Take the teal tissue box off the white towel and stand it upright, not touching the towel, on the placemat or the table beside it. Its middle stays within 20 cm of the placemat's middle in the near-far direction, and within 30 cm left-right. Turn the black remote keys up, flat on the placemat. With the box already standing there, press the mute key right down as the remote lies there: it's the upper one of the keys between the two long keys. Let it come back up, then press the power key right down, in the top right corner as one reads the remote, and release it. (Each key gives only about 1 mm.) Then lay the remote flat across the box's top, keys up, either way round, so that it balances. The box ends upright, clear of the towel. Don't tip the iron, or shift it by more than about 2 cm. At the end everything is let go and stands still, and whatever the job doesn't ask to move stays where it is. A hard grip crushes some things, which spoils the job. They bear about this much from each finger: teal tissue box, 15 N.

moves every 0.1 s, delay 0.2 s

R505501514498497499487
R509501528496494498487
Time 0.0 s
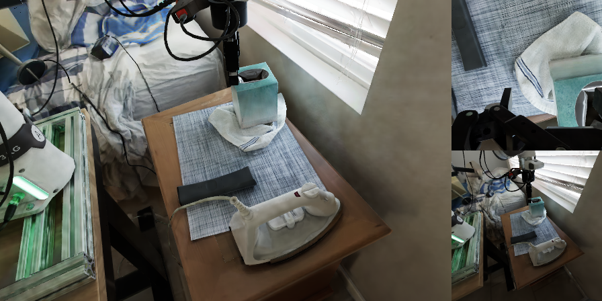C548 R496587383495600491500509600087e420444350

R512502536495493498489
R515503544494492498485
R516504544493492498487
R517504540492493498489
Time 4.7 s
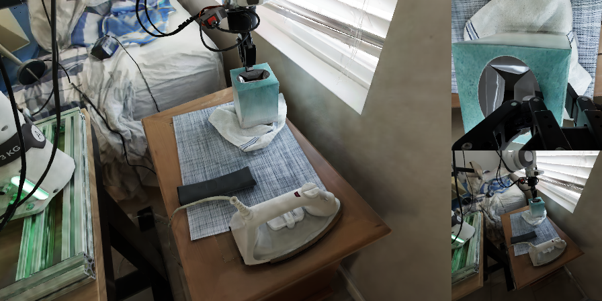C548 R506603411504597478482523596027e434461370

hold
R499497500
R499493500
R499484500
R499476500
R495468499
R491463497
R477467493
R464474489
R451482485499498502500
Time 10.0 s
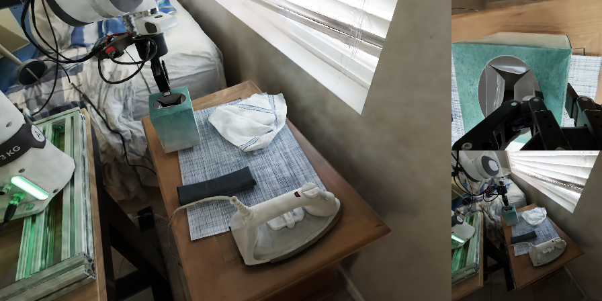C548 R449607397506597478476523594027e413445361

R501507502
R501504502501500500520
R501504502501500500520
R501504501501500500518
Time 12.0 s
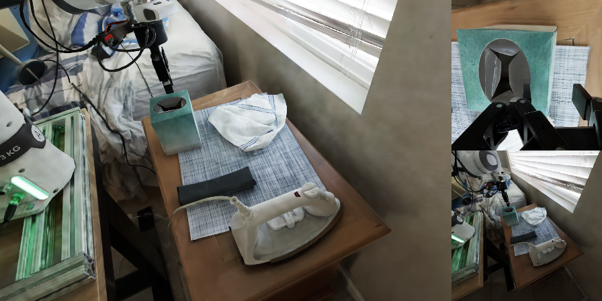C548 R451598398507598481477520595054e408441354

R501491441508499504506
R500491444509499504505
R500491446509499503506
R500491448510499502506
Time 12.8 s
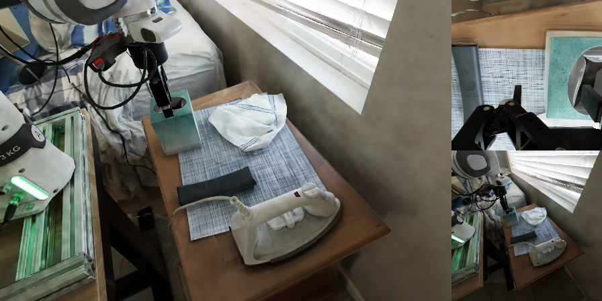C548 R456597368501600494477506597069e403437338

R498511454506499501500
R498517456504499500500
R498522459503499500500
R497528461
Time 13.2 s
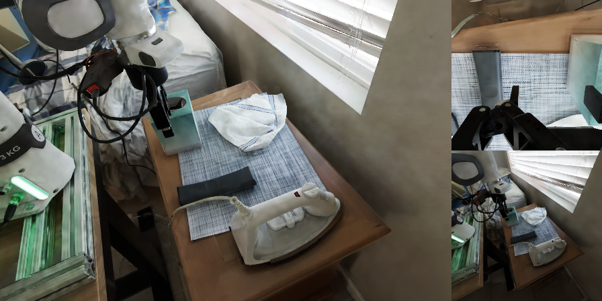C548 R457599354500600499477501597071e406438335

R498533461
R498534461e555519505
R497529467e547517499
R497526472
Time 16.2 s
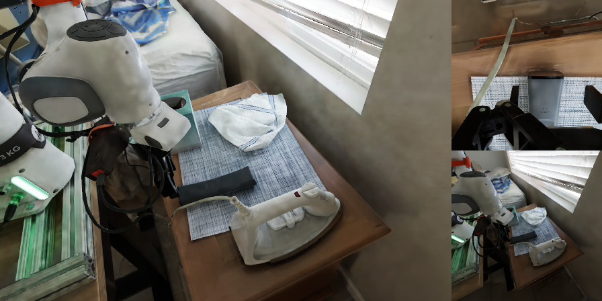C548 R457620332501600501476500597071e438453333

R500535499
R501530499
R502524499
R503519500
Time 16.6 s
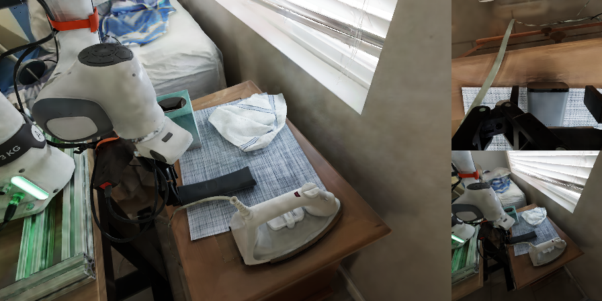C548 R456628332500600501475499597071e447460334

R503512500
R503507500
R502503499499501500460
R502501499499501500460
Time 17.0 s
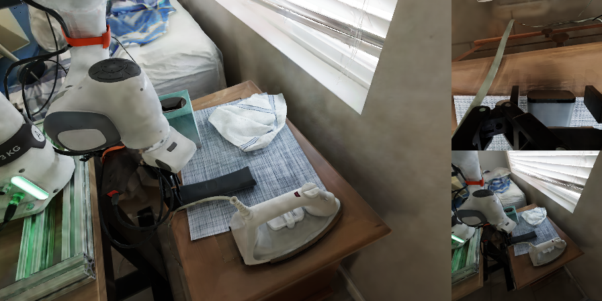C548 R456633332500600501475499597071e451466335

R502500499499501500460
R501500499499501500460
R501500499499501500460
R500500499499501500460
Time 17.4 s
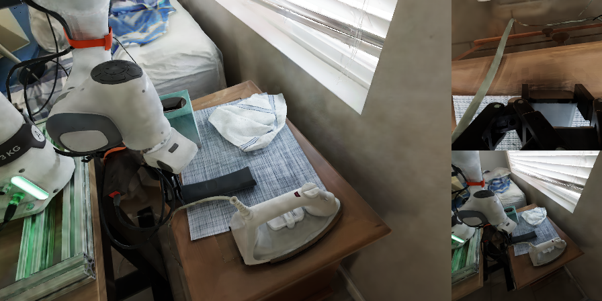C548 R457633332500600501475499597052e452466335

R500500500499501500460
hold
hold
hold
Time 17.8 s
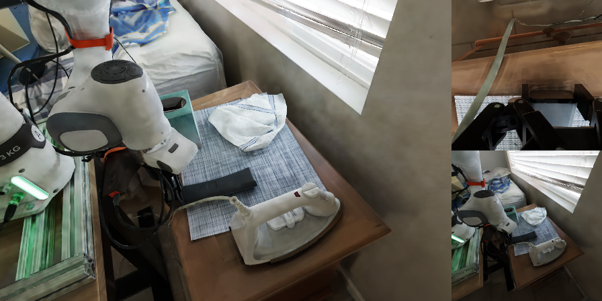C548 R457633332500600500476500597052e452466335

hold
R500495500
R500490500
R499475499498500508490
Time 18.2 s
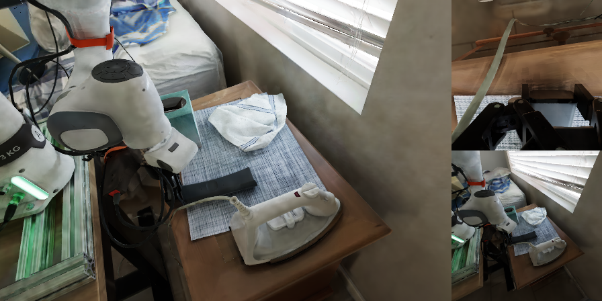C548 R457633332500600500476500597052e451465336

R498460499496500516490
R500448499495500522490
R502440499494500524490
R501438498494500524490
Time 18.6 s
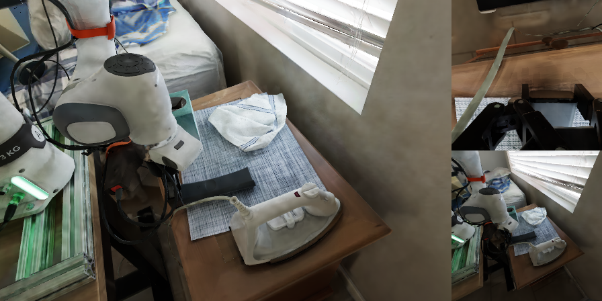C548 R456629332487599497476500597052e445459336

R499441497494500524490
R498446497494500524490
R498450496493501525490
R499455496493501525490
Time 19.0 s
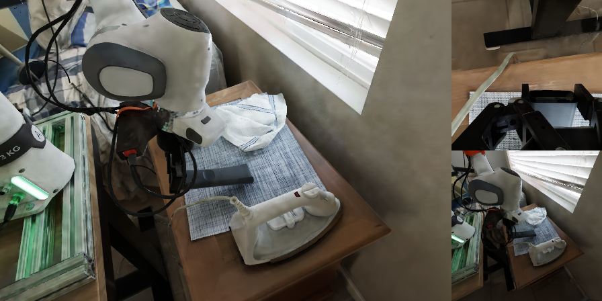C548 R456613333462592491475500597052e431448337

R501458496493501525490
R501461497493501526490
R502465497493501527490
R502470497493500527490
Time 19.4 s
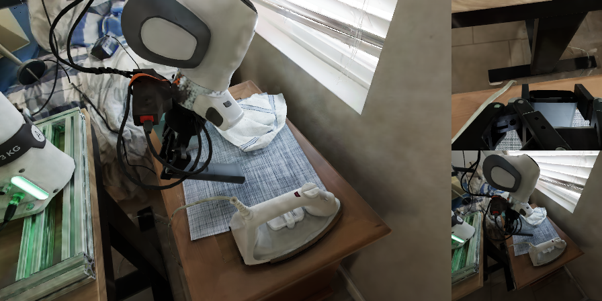C548 R455598333438577484475500597052e431448339

R503474497493500528490
R504478497493500528490
R504479497493501528490
R505482498493501528490
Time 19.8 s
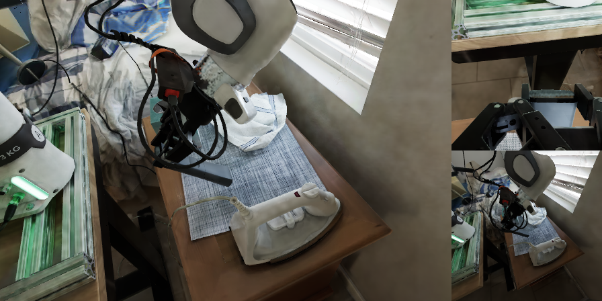C548 R454590332420557479475500597052e438454341

R505483498493501528490
R506490498493501529490
R506496498493500529490
R507501497495500521490
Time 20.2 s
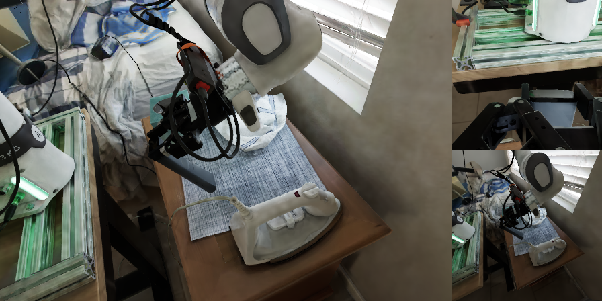C548 R454585333408532476475501597052e449465344

R507502497497500514490
R506499496499501508490
R506494496500501504490
R505491496
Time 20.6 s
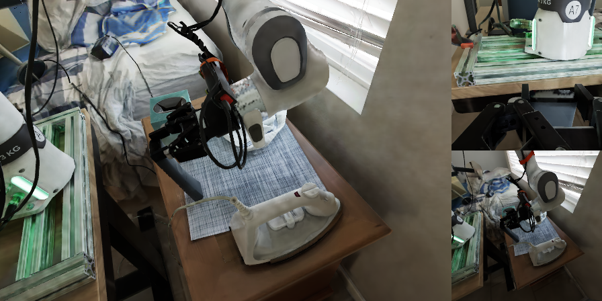C548 R455587333405519475474501597052e456474346

R504491496
R503492496
R501495495
R500498495
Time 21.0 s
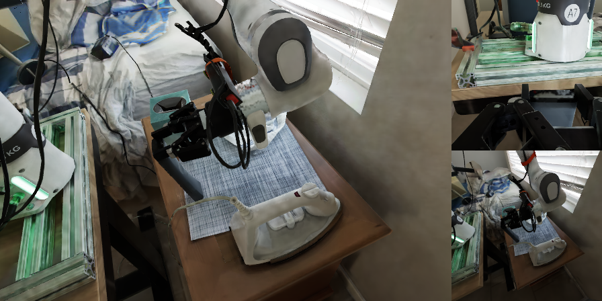C548 R456586333405518475475501597052e457475346

R499499496
R499499498
hold
hold
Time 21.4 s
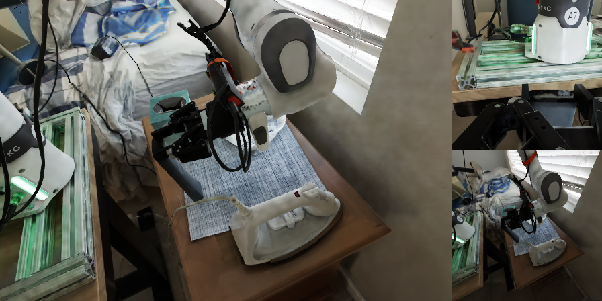C548 R456585332404517477476500597052e457475345

hold
R499506500
R499512500
R499516500
R499519500
R513518503
R528514507
R542513510
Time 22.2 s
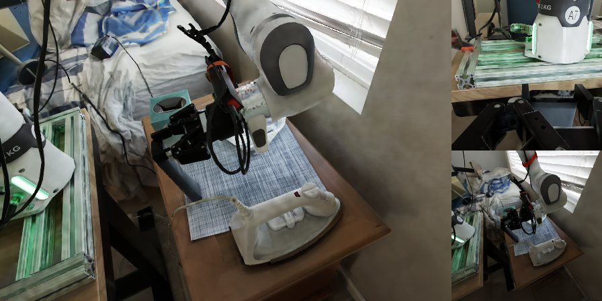C548 R455587332404517476476500597052e458477345

R551513513500499497490
R540513510
R539516511502500493490
R539519511504500487490
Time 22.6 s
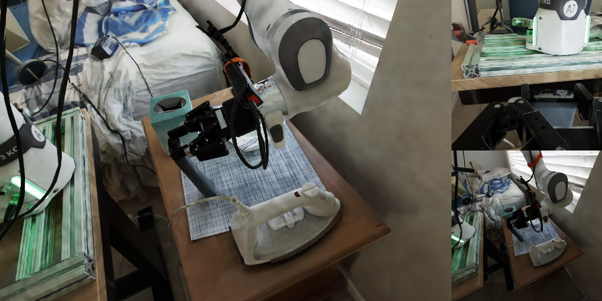C548 R468588335405520475475500597052e460481346

R542523513505500480490
R545526514507500475490
R545530515508501471490
R546533516509501468490
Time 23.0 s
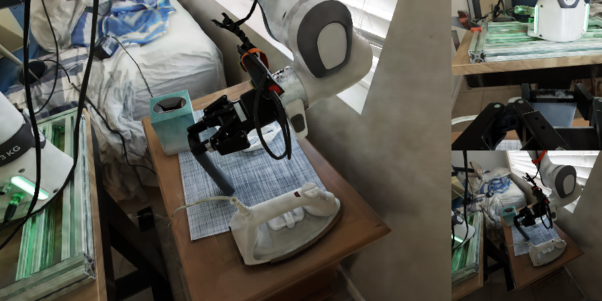C548 R476588336408530475474500597052e460481346

R500500500500500500490
R500500500500500500490
R495498500
R499503500
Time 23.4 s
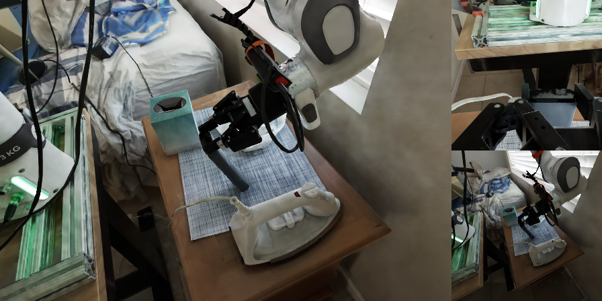C548 R478587336409534475474500597052e459480346

R499503500
R489500497499500502490
R480497494499499503490
R476496492496496510490
R476495491494494516490
R479496492493492521490
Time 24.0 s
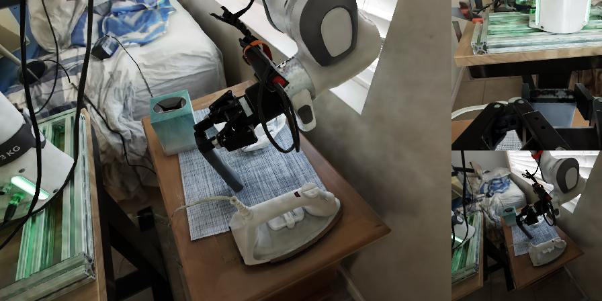C548 R475587335408530474473500596052e460481346

R483502494492491523490
R487506495492490525490
R490508496491490525490
R496518498493493518490
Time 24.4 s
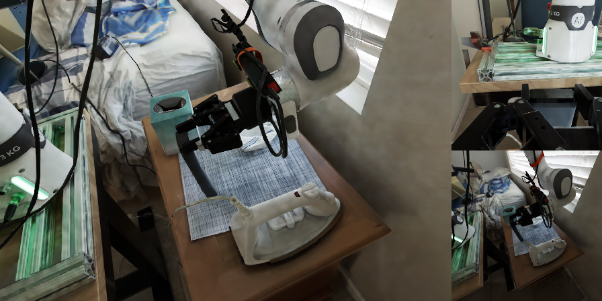C548 R468583332406508466466500594052e462487348

R501526500496496510490
R505527500498498505490
R506522500
R509518501503499494490
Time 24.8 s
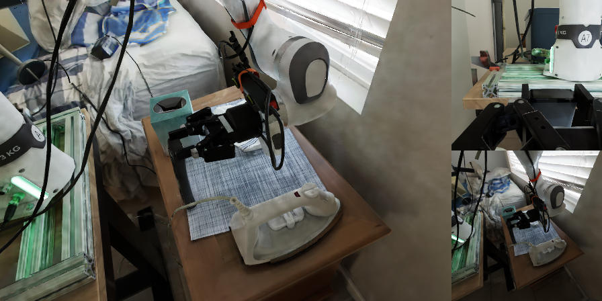C548 R465587332408491461461500592052e465497352

R511519502506499486490
R515520504509499479490
R517521506511499473490
R517522507513500470490
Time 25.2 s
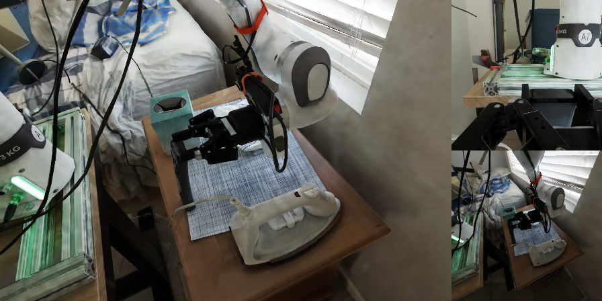C548 R469588332408499460460500592052e464495352

R516521509513501469490
R515521510513502471490
R513519510511502473490
R509517510509502478490
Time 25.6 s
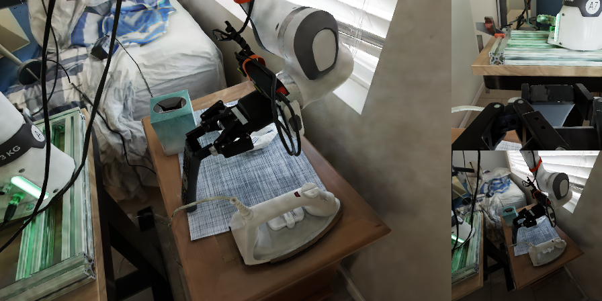C548 R475590334412524460458499591052e461486350

R506516509507503482490
R504515509506503485490
R504514509505503487490
R504514510505503487490
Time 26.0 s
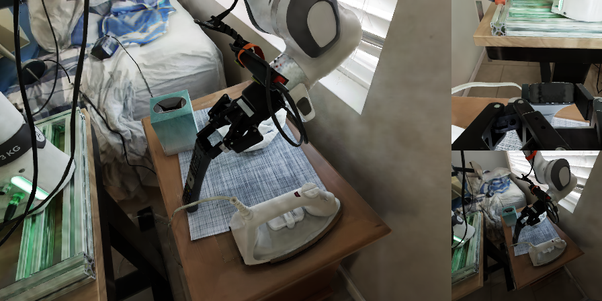C548 R480592335417541462458499591052e457477349

R504514510504504488490
R505513510504504488490
R503512509504504490490
R500511508503504492490
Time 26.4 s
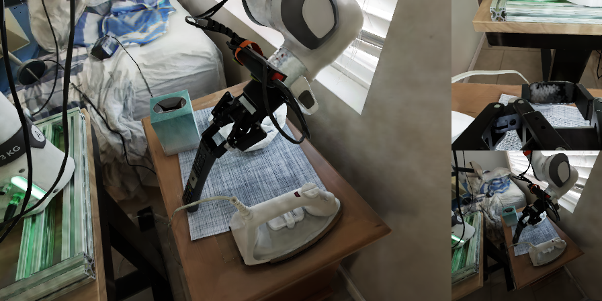C548 R482594336421550463457499590052e455473348

R498510507502504494490
R497509507501504495490
R497509507501504495490
R497509507501504496490
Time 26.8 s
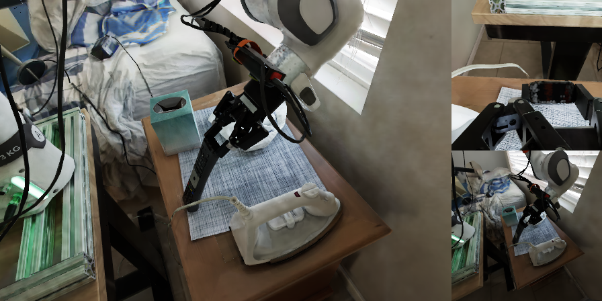C548 R483594337423553464458500591052e454472347

R497508506501503497490
R497508504501502498490
R497506503
R498505501
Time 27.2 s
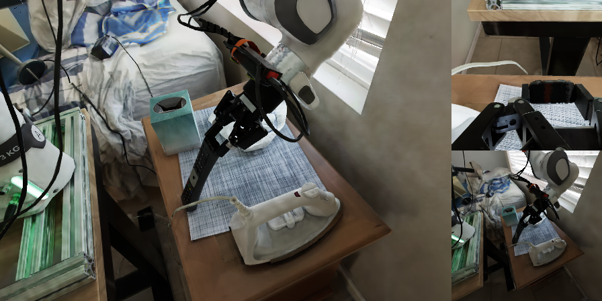C548 R483595338424555466460500592052e454471347

R499503500
hold
hold
R502499499
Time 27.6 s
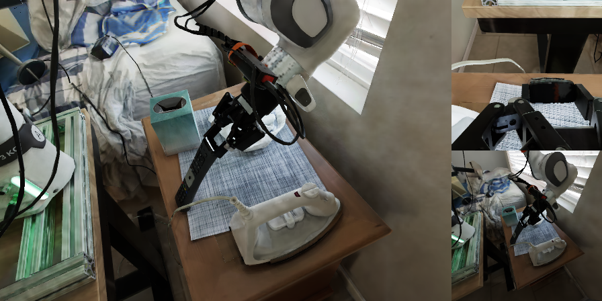C548 R482597339424556467460500592052e454471347

R502499499
R502499499
R502499499
R502499499
R502499499
R502499499
R509507502503500493490
R517516506506500486490
R527523511509500479490
R530524513511500477490
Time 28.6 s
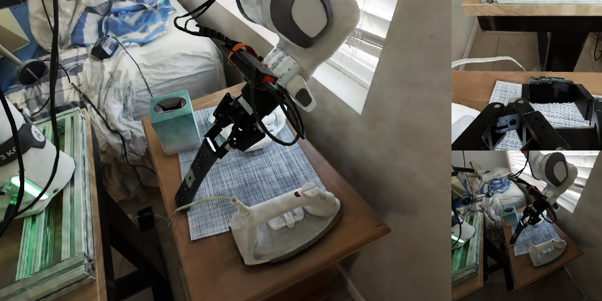C548 R484599339427560468460500592052e453470346

R520514510508500483490
R520514511508500483490
R522517513508500482490
R519515512507500484490
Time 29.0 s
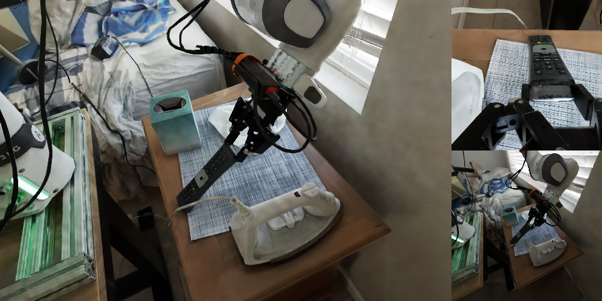C548 R495608343442577475460500592052e452469345

R519518513508500483490
R521522514509500481490
R516517511507500485490
R515521510508500484490
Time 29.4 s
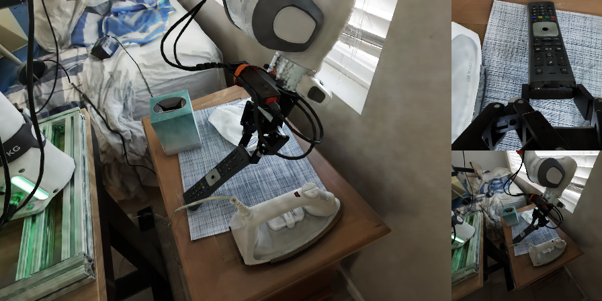C548 R502615346455587480460501592052e452468344

R517526511509500481490
R512521509507500485490
R509525508508500484490
R510530508509500482490
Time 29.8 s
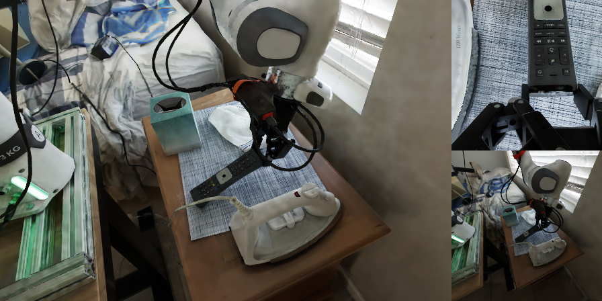C548 R508622349472595487460501592052e453468343

R509533508509500480490
R505534506509499481490
R501525504507499486490
R499516503506498490490
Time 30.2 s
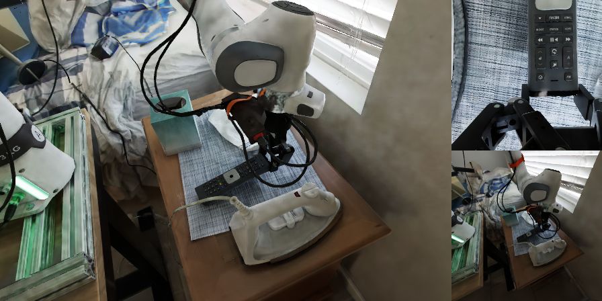C548 R513632351493600496462501592052e455471342

R498507502503498494490
R498503502502497497490
R497503502501497499514
R497503501501497499512
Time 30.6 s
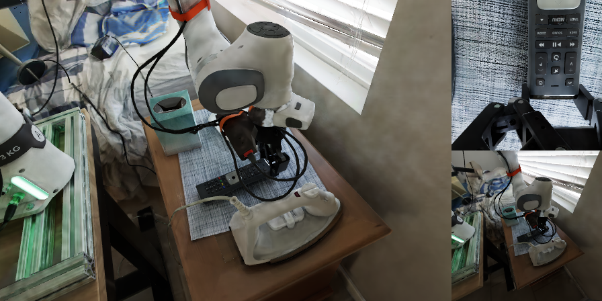C548 R513634351499600499463500593052e456473341

R497503501501497500512
R496503501501497500508
R496502500
R497500500
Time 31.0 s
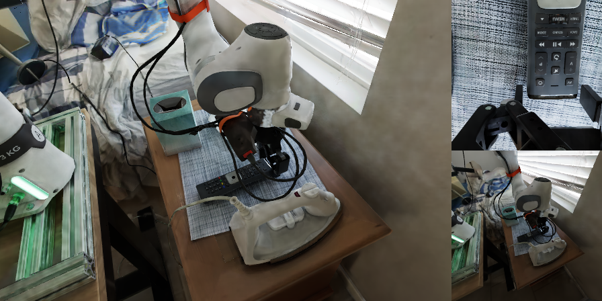C548 R513635351500600500461500592064e456473340

R499499500
hold
hold
hold
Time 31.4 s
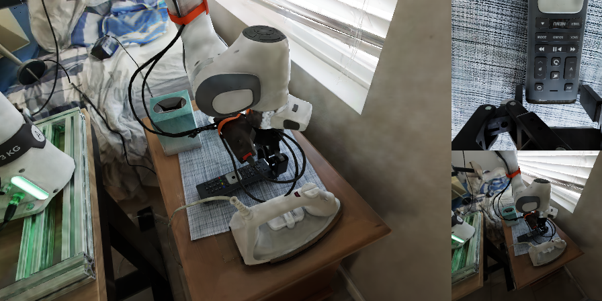C548 R512635351500600500460500592064e456473340

hold
R500488499
R500478499
R500468499
R497460499
R489466497499500506460
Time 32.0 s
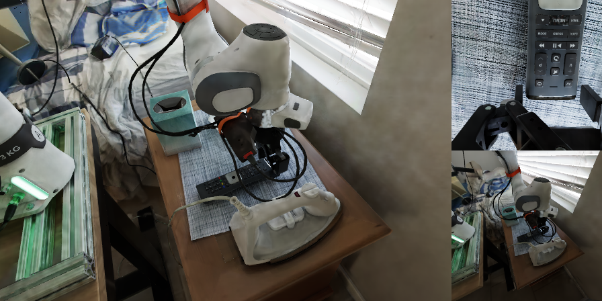C548 R514632352501600501460500592064e455471340

R482474495498500510460
R478482494498499514460
R477488493498499515460
R479490493498499515460
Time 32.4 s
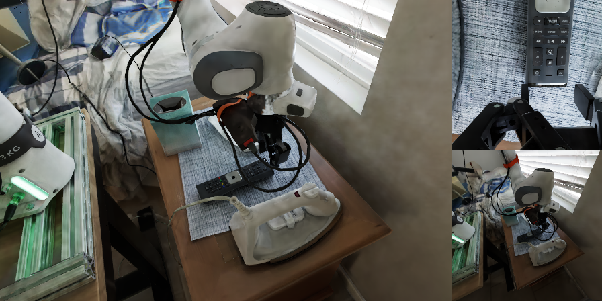C548 R511625351495600500460498592044e451466338

R484491494498500514465
R490492496498500511474
R496496498499500507483
R499500499499500504492
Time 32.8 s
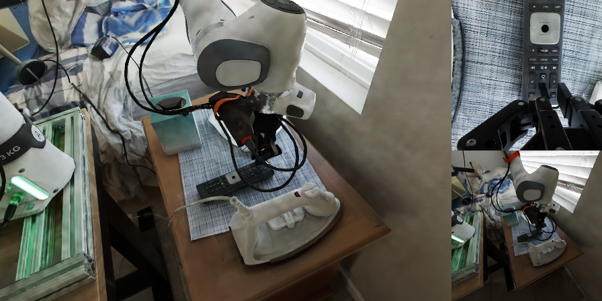C548 R505624349482598499460494591007e450465337

R500504499499500503500
R501507499
R501509499
R502508499
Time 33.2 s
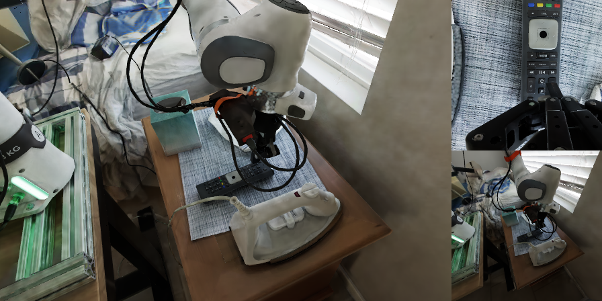C548 R504624349480598498460493591000e450465337

R503507499
R505505499
R505504499
R505503499
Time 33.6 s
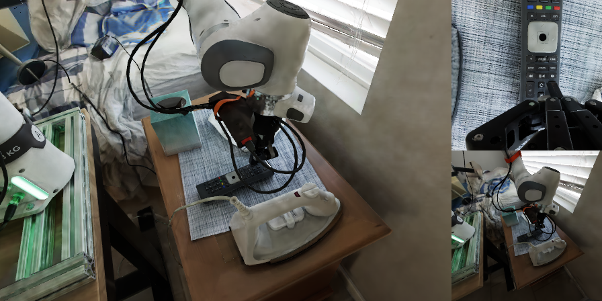C548 R503625349479598498460493591000e451466337

R505503499
R503503499
R502502499
R501501499
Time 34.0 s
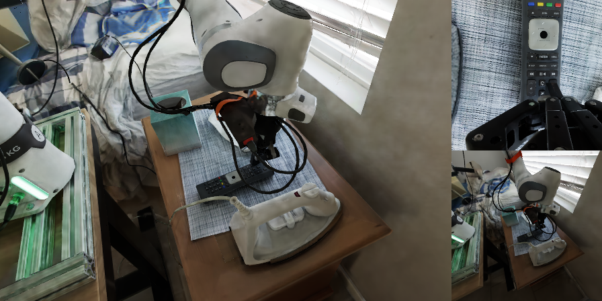C548 R504625349479598498460493591000e452466337

hold
hold
hold
hold
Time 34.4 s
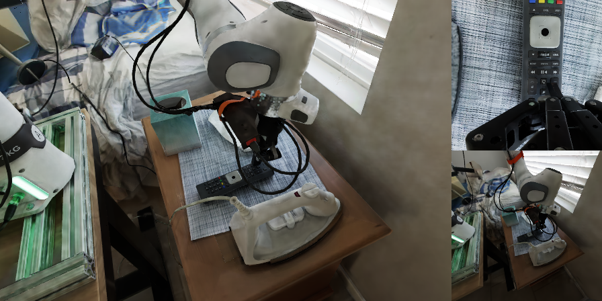C548 R505626349478597498460493591000e452467337

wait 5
R500498497
R501497496499501499500
R501498497
R501499498
hold
